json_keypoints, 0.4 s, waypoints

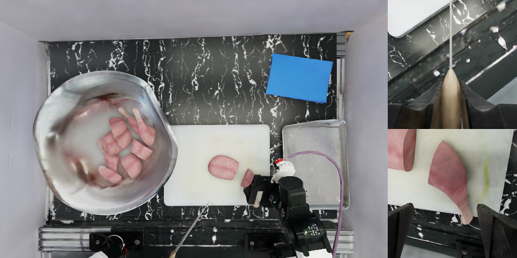R 230 -217 86, 26 24 -94, -9 -96 -27, 83. L 17 77 122, 60 -48 -64, -57 -82 9, 20. Camera 455 0 852, -2 1 -100, 0 -100 -1
{"right": {"points": [199.0, -246.5, 198.3, 234.7, -168.2, 100.1, 225.0, -266.6, 71.9]}, "left": {"points": [-55.6, 134.7, 198.6, 5.4, 60.4, 124.0, 28.0, 93.1, 120.5]}}

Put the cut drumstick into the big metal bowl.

{"right": {"points": [176.1, -247.9, 187.8, 220.6, -166.2, 96.0, 244.8, -265.3, 78.0]}, "left": {"points": [-51.5, 140.5, 182.9, 20.6, 82.1, 106.3, 31.6, 98.8, 106.4]}}
